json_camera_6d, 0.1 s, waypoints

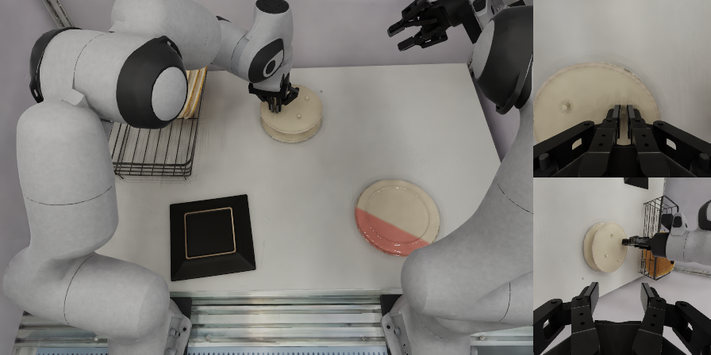R 312 -329 954, -77 32 56, -64 -37 -67, 48. L 24 -197 1123, 4 49 87, -97 -19 14, 8. Camera 973, -4 -48 -87
{"right": {"position": [0.312, -0.329, 0.954], "rotation": [0.010, 0.871, -0.492, -0.642, -0.371, -0.671], "gripper": 0.048}, "left": {"position": [0.024, -0.197, 1.123], "rotation": [-0.233, 0.853, -0.466, -0.972, -0.187, 0.144], "gripper": 0.008}}

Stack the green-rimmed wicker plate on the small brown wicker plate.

{"right": {"position": [0.313, -0.329, 0.954], "rotation": [0.005, 0.871, -0.491, -0.641, -0.374, -0.670], "gripper": 0.048}, "left": {"position": [0.025, -0.191, 1.139], "rotation": [-0.228, 0.856, -0.464, -0.973, -0.180, 0.145], "gripper": 0.000}}
